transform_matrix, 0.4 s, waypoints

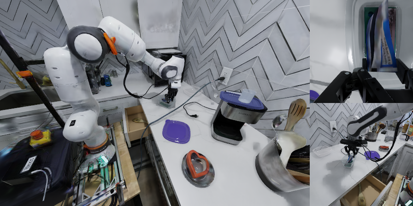R 556 72 60, -4 10 -99, 95 32 -1, 47. Camera 157 -478 515, 35 74 -57, 90 -44 -2
matrix: -0.321 0.946 -0.041 0.556 0.941 0.323 0.104 0.072 0.112 -0.005 -0.994 0.060; gripper: 0.047

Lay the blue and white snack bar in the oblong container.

matrix: -0.298 0.954 -0.031 0.559 0.949 0.299 0.100 0.072 0.105 0.000 -0.994 0.045
